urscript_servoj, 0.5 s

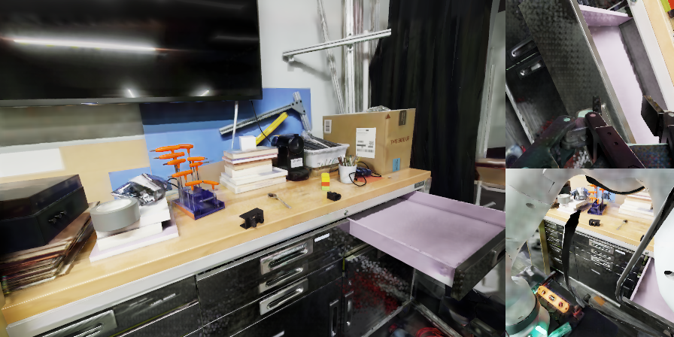R joints -41 40 -46 -130 87 84 -46, 240 -401 307, 88 26 -40, 47 -35 81, 41. Camera 89 383 657, 91 -36 -23, -38 -92 -7
servoj([-0.7127, 0.7062, -0.8063, -2.2743, 1.5240, 1.4696, -0.8069])
rq_move(132)

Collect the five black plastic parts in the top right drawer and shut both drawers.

servoj([-0.1221, -0.1548, -1.0090, -2.7314, 1.0128, 2.5022, -0.2573])
rq_move(92)
